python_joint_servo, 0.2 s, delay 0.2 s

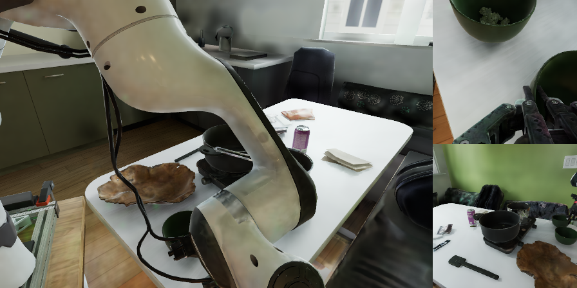R joints -18 34 -18 -118 53 113 10, 457 -169 59, 7 68 -73, 99 3 13, 9. Camera 296 -521 567, 33 83 -45, 93 -37 0
arm.servo_j([-0.316, 0.599, -0.316, -2.051, 0.926, 1.966, 0.182])
arm.gripper.move(0.009)

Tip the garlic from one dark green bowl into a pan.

arm.servo_j([-0.339, 0.635, -0.310, -2.006, 0.948, 1.934, 0.162])
arm.gripper.move(0.000)
